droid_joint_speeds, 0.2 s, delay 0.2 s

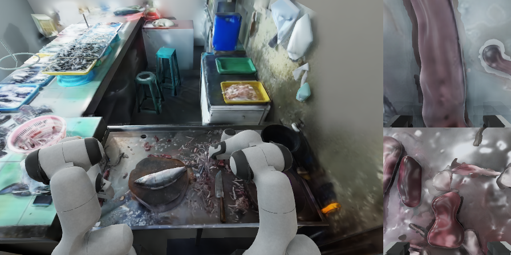R joints 15 43 -6 -109 8 151 53, 608 -223 71, 0 0 -100, -8 -100 0, 67. L joints 19 35 15 -141 10 161 75, 300 571 22, -32 4 -95, -12 -99 0, 62. Camera -86 -12 1129, 68 2 -73, 4 -100 1

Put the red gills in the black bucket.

[0.00, 0.00, 0.00, 0.00, 0.00, 0.00, 0.00, 0.10, 0.00, 0.04, -0.01, 0.01, 0.00, 0.03, 0.00, 0.20]
